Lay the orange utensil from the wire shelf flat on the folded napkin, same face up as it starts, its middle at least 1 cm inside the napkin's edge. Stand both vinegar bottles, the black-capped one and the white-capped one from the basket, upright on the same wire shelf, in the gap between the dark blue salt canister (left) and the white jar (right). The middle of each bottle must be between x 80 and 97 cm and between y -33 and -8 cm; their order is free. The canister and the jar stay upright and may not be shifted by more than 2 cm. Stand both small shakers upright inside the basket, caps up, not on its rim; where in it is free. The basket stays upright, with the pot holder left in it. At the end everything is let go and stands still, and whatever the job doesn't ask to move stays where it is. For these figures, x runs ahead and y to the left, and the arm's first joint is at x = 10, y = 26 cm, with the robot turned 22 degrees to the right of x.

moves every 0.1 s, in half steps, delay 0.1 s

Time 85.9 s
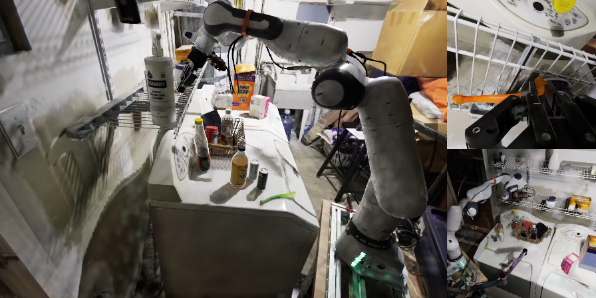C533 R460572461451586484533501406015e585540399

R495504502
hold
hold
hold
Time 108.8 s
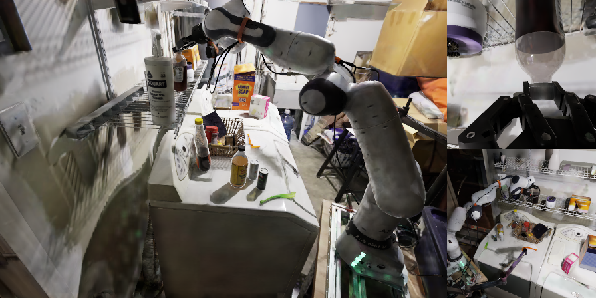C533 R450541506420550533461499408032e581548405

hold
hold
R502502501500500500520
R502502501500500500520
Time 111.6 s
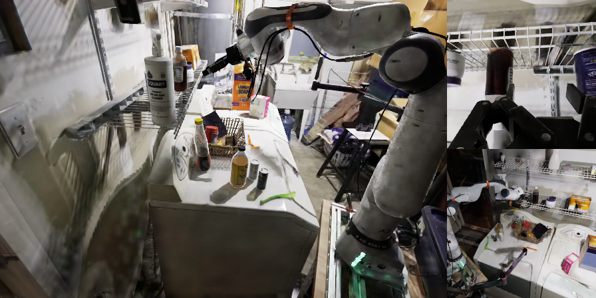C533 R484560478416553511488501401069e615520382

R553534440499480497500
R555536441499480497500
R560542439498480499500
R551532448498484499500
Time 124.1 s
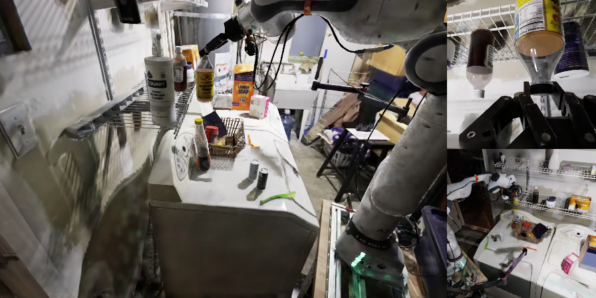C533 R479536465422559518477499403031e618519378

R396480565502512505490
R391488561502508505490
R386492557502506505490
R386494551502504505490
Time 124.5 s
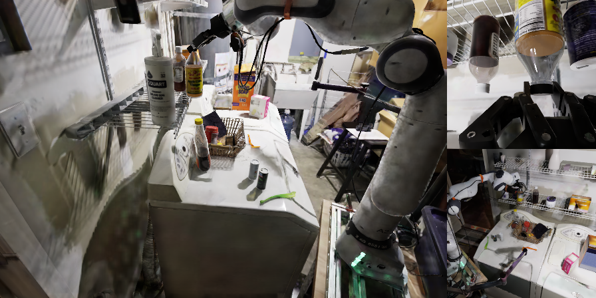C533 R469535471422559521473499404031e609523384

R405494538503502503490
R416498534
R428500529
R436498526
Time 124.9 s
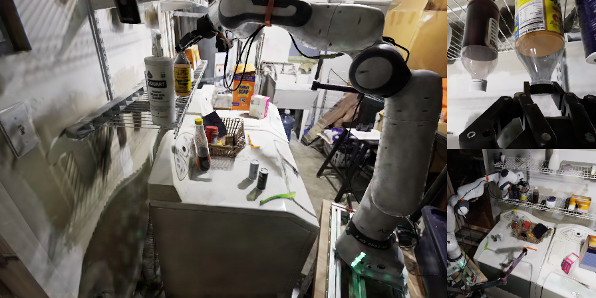C533 R457536476422559522472499404031e599528391

R441500521
R451498518
R464504512
R475508510
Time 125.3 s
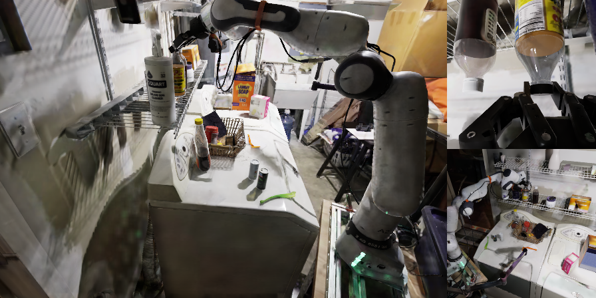C533 R451537478422558522472499404031e593533395

R482510508
R485512505
R487508506
R488508504
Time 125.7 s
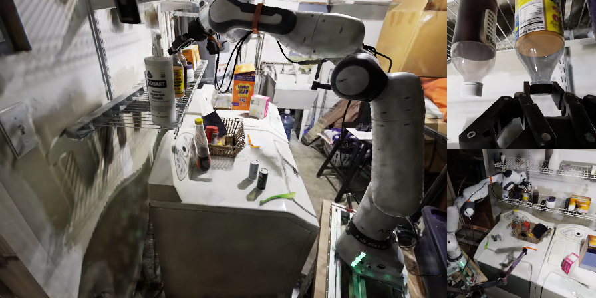C533 R450539478422559521472498404031e592534396

R488510504
R488508504505502504490
R490506503505502504490
R490506503505502504490
R490506503505502504490
R490506503
R490506503
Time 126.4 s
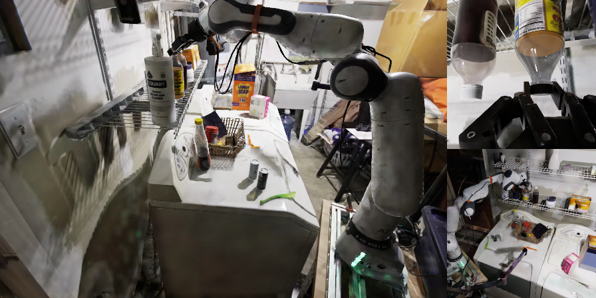C533 R450540479422559522472498404031e592534396

R491506501
R494506500
R497506501
R501506503
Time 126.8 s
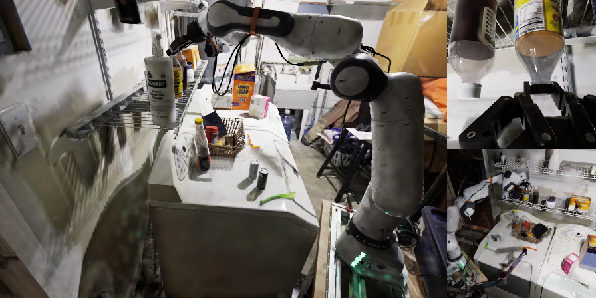C533 R448540479421557523471499404031e592534396

R501506503
R501506503
R501506503
R501506503
R501506503
R501506503
R501506503
R501506503
R501506503499500497522
R502506501499500497522
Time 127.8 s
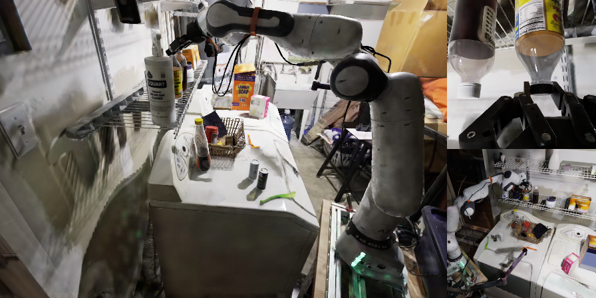C533 R448540479421557523471500404031e592534396

R502506501499500497522
R500504500499500497514
R499502496498498499505
R498500493
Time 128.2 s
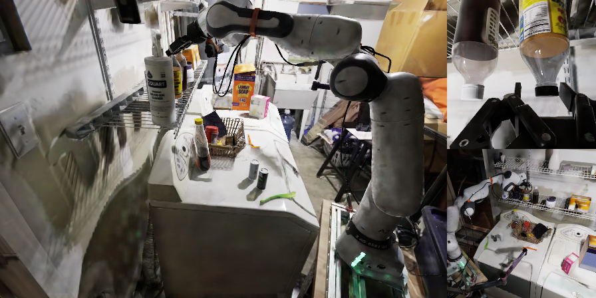C533 R449541480422557524471500404052e592534396

R508496490
R519494488
R548488479
R575484469
R574484471
R586500463497500497500
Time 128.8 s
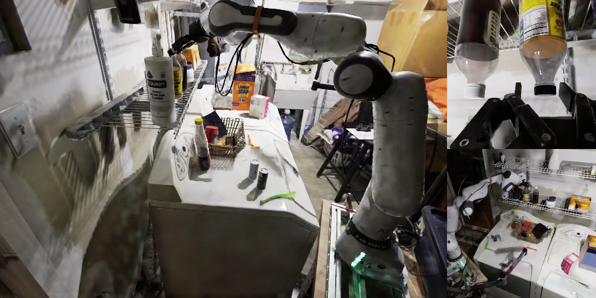C533 R453539479422558524471501404052e595531394

R590522456496502494500
R585532454494502494500
R585548452493504491508
R585556452493504489508
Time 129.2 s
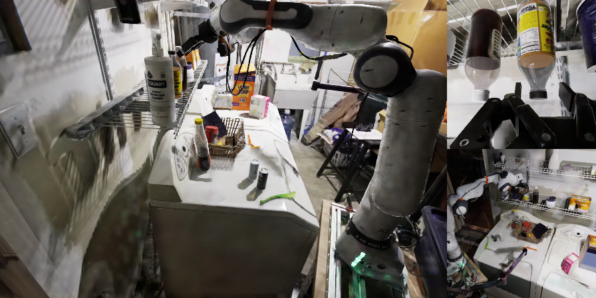C533 R462542474424561523471500404054e603525388

R588566451493506489506
R572552460494506492500
R574552461496506492500
R574554459495508490500
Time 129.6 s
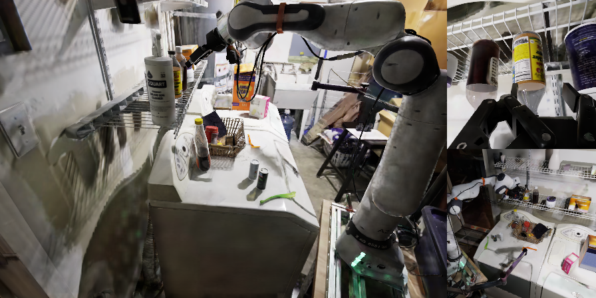C533 R471550469429567521470499404061e610522383

R581562457496508488500
R568548465497508490500
R570548464496510492507
R573552462495510490507
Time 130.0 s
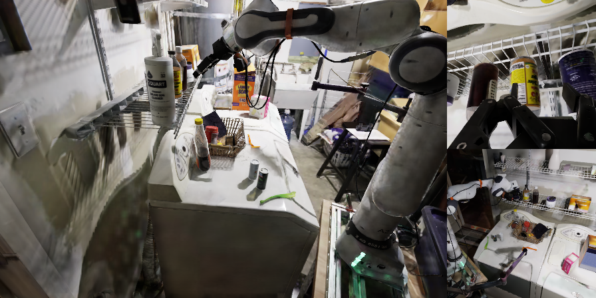C533 R478558465433571520469498405062e615520379

R578560460495510490505
R565548466496510492500
R570548466496510492500
R572552464497510490500
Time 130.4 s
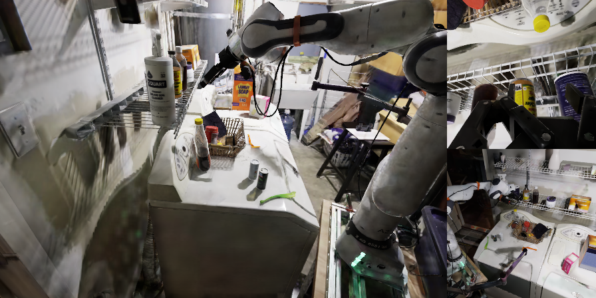C533 R486566460438576520467498406068e620518375

R579560463497510490500
R566546471498508493500
R568548469498508493500
R571550468498510493500
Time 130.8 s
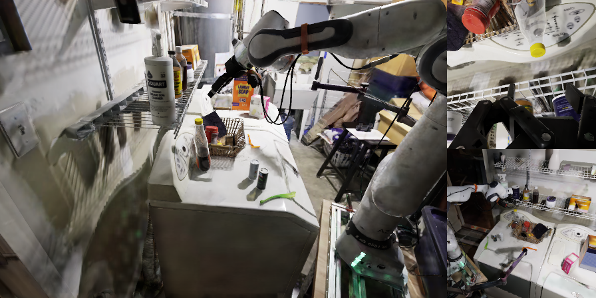C533 R494574455443580519466497406068e625518371

R579560464497510490500
R564546470498510493500
R567548469498510493500
R569550467498510493500
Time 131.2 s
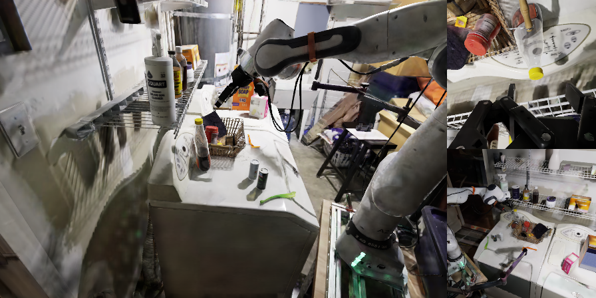C533 R502582451447583518463497407068e630517367

R576560466497510490500
R563546472498508493500
R566548471501508492500
R569550467499508491500
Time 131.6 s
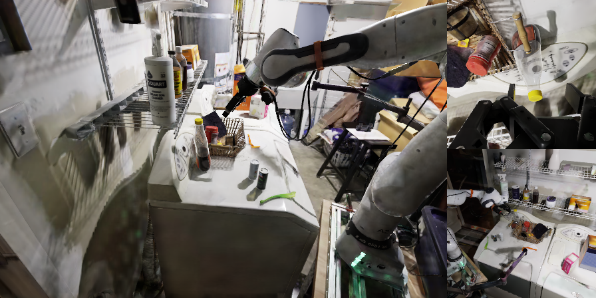C533 R510591447452586517462497408068e634517364

R577558464500510489500
R564544470500510494500
R565546468499510491500
R567548467499510491500
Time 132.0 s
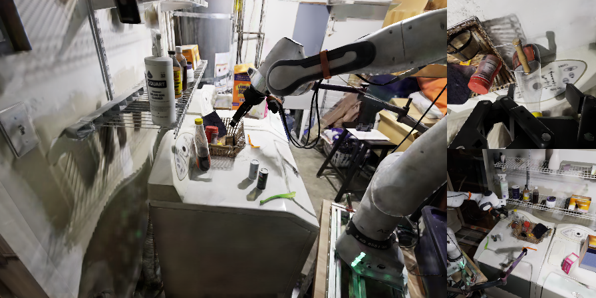C533 R518598443457589516460497408068e637518361

R575558463500510489500
R564546470501508492500
R567546469501508492500
R571546468501508492500
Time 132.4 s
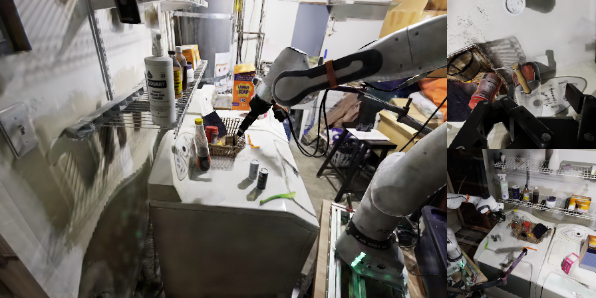C533 R524606439461591515459497409068e640518358

R577554464499510491500
R564542470501510492500
R567544467501510492500
R572546466501508492500
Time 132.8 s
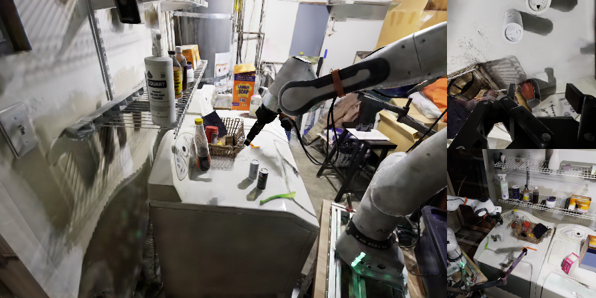C533 R532613435466593513457497410068e643519355

R579554463500508489500
R568542471501508492500
R566538471501510492500
R561534471501510492500
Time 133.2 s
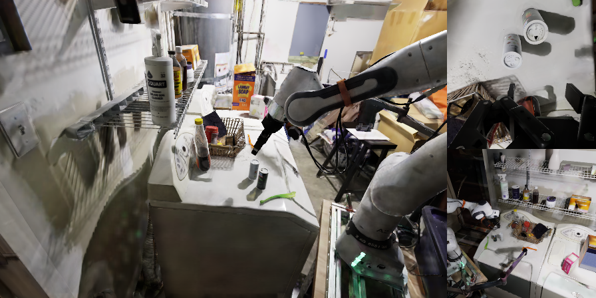C533 R540621430470595512456497410068e646520352

R561534473501508492500
R557532476501508492500
R552526480502508494500
R544520484502508494500
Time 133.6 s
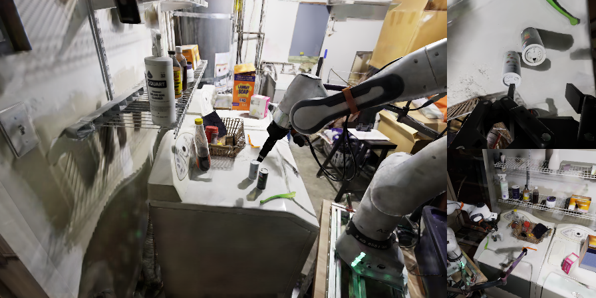C533 R546626426473596511455498411068e649521349

R539516486502508494500
R534512489504506495500
R533512491503506497500
R532512493501506496500
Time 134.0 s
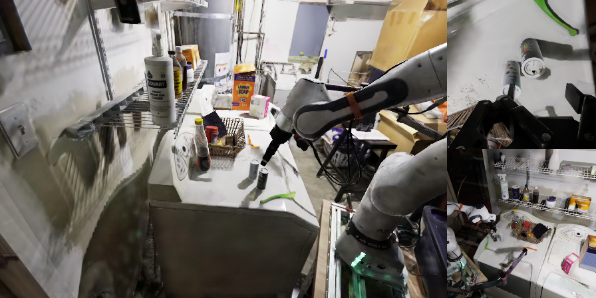C533 R550629424475596510454498411068e651522348

R532512493501508496500
R530510494501508496500
R527506495503508497500
R522502497503506497500
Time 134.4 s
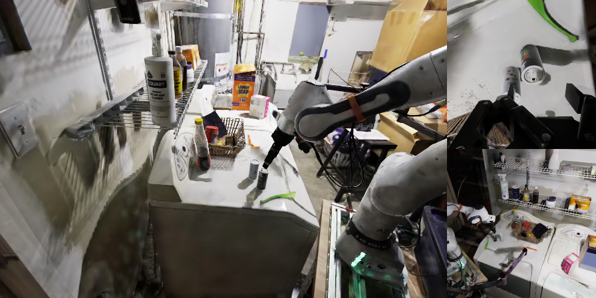C533 R552630423476597510454498411068e651522347

R520500499503506497500
R519500500503506497500
R517500500503506497500
R517500500503506497500
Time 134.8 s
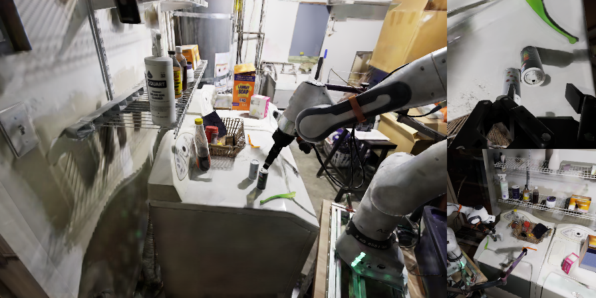C533 R552631423477597510453498411068e652522346

R515500499
R511498500
R506498500
hold
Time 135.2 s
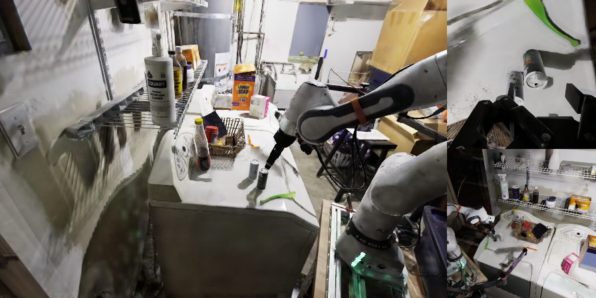C533 R554631423478597512452500412068e652523344

hold
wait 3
R495514502
R490526503
R485552507
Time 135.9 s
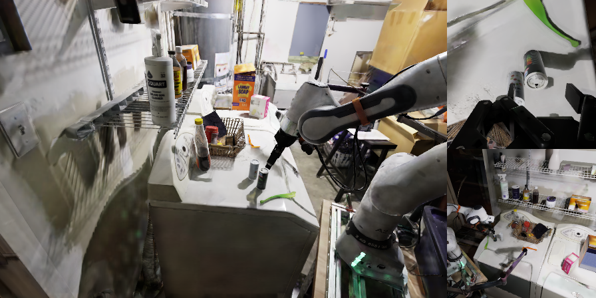C533 R555631423478597512451500413068e652523344

R476574513
R471582515
R469584514
R473564511
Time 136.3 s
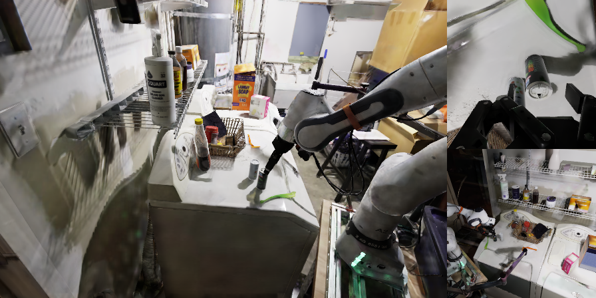C533 R554640424479597512451501413068e646520349

R475544510
R478524507
R479512505
R479504505502500505493
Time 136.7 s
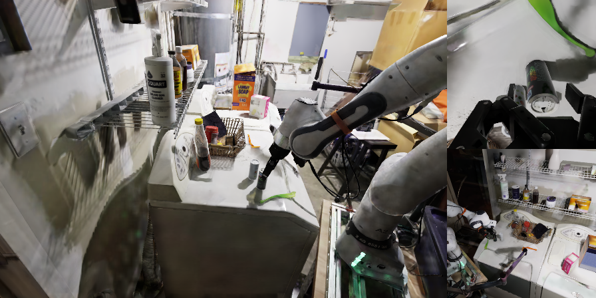C533 R553645424480597511451500413068e641519354

R481502506502500505493
R481502506501500504491
R483504507501500504495
R483504505501500504460
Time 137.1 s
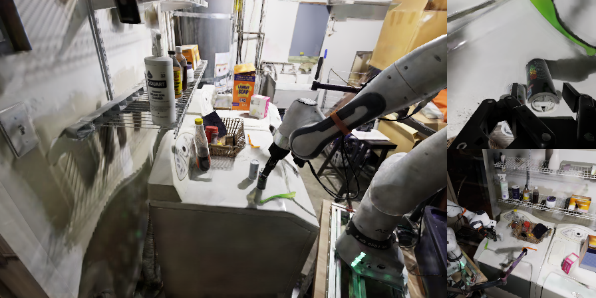C533 R552645425479597512452501412058e640518355

R487502502499500504460
R490500499499500504460
R492498497497500501460
R496498499499500502460
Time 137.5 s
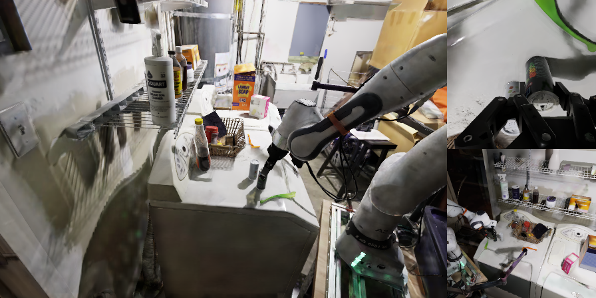C533 R551646425478597513451500413041e639518356

R500498500500500500460
R502488501500500500460
R502478501
R502452501
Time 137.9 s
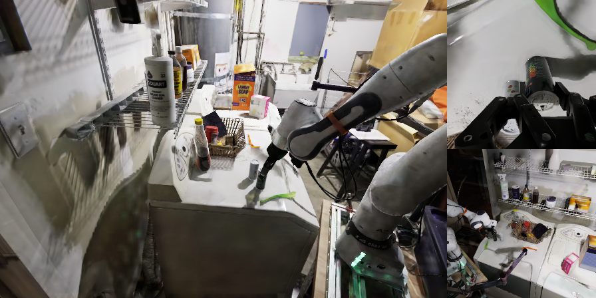C533 R550646425477597512451500413041e639518356

R505426498
R508390494
R513364494
R517370493
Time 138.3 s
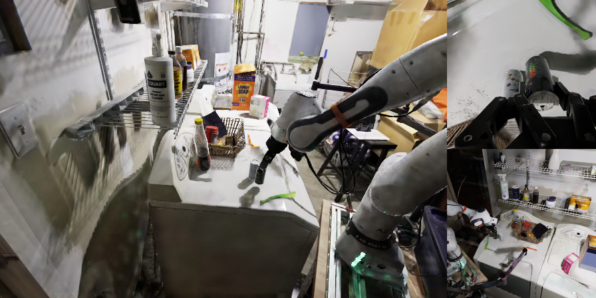C533 R548635426477597511451498413041e644520352

R522390493
R525432494
R525466496
R524488498500500494490
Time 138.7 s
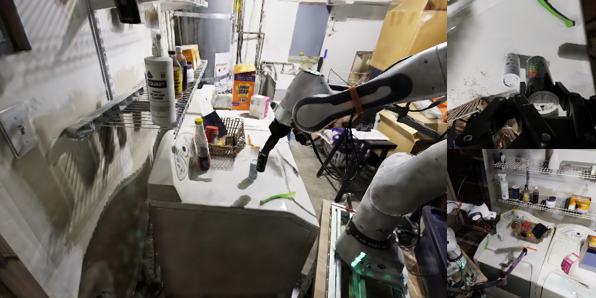C533 R547621425474596512452498412041e651522346

R523496500501502492490
R523496500501500492490e502506482
R522496499501500492490
R518494502502502494490
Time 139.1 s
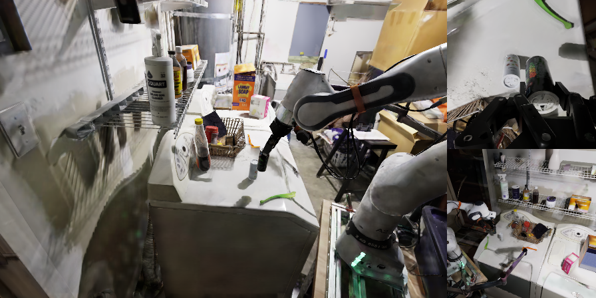C533 R549622425476596511452498412041e652523345

R514494503
R509496503
R506498502
hold
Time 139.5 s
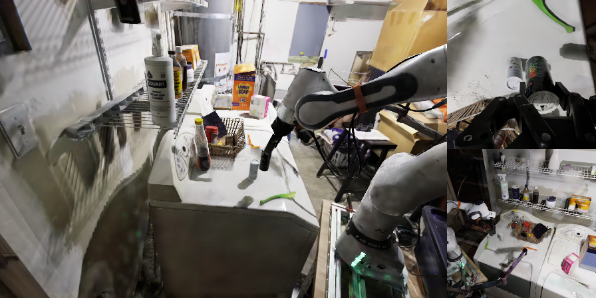C533 R550621425478597512452500412041e652523343

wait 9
R494500511
R489494524
R481488553500504500490
R470480578500506500490
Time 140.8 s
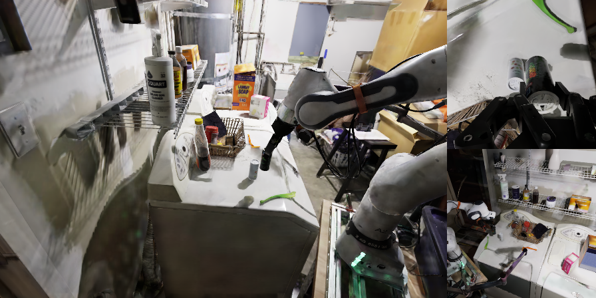C533 R551621426478597512451500413041e651523343

R464476587500508500490
R459478598499508502490
R455480603497508501490
R453480606497508501490
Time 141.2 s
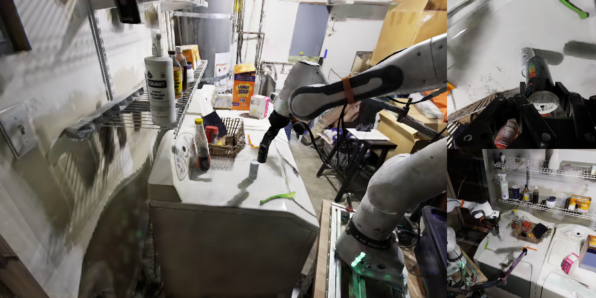C533 R548617436478597514447500415041e645521348

R451482612500508500490
R452484615500506500490
R453488613500506500490
R453492613498506499490
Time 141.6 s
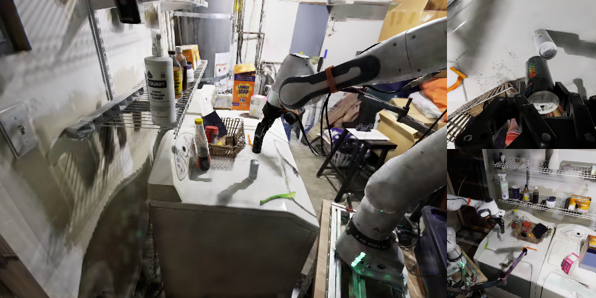C533 R544614449479597515444500417041e637518357

R452494615498506499490
R452496615498506499490
R454498615
R455500613498506499490
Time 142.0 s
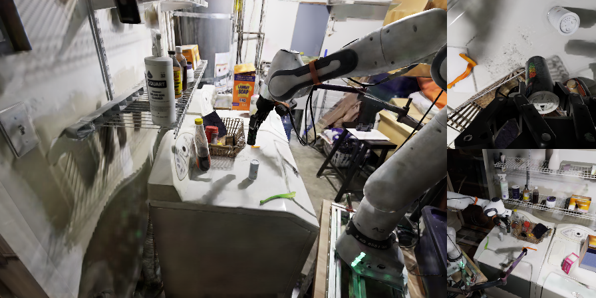C533 R539613463479596515441500420041e629517367

R458502612
R458502612499504497490
R458502612499504497490
R458502612
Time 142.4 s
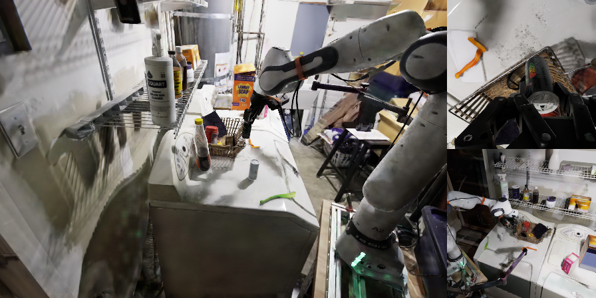C533 R534613480479596517438500422041e621519379

R458504612497504497490
R458504612
R457506614497504497490
R455508613
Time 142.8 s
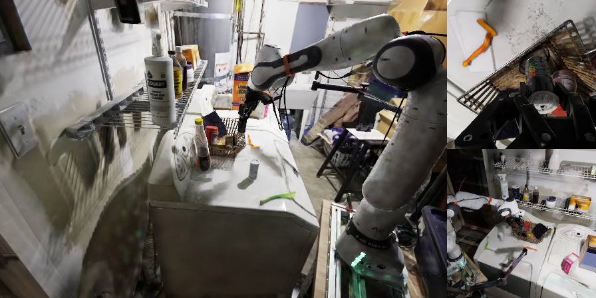C533 R530613492479596517436500423041e615522389

R454510615
R455512613
R457512608
R459512598501498498490
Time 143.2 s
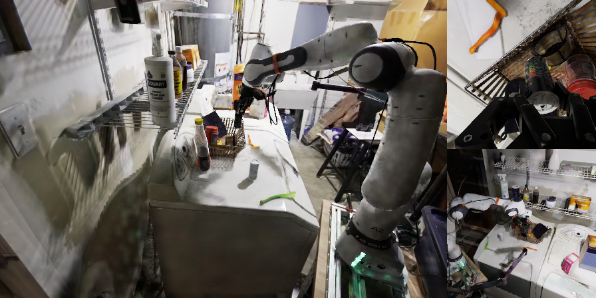C533 R526614506480597516434499425041e609528399

R463512585
R468510571
R472508560
R478506549
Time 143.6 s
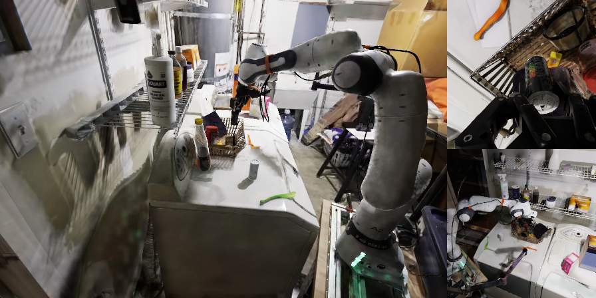C533 R522615516480597517433499426041e604534408

R481504542
R483504536
R483504534
R486504533
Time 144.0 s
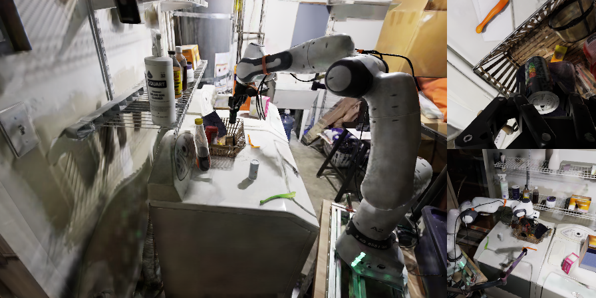C533 R520615520480597517433499426041e602537411

R486506533
R487506529
R489506524
R489504517
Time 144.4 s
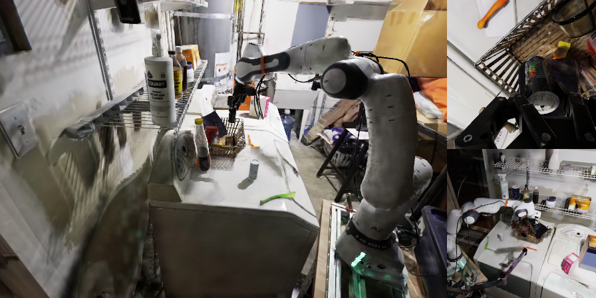C533 R519615523480597517433499426041e601540414

R492504512
R492504510
R495504509
R495504507
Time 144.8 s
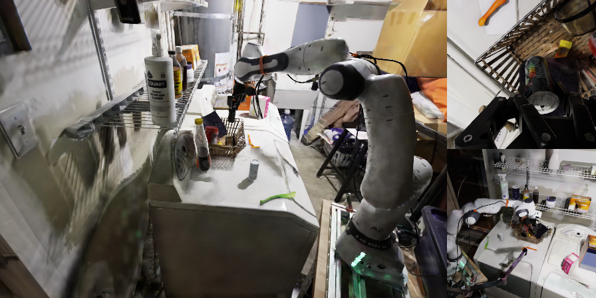C533 R519616524480597516434499425041e600541415

R497502503
hold
R497498497
R499498497
